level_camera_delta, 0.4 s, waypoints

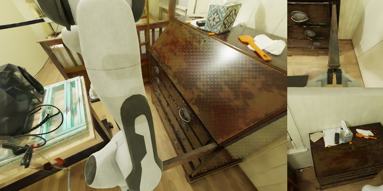R -27 585 116, 53 84 15, 27 0 -96, 6. Camera 528, -6 72 70, 100 9 0

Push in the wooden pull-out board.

R616494534506500481501
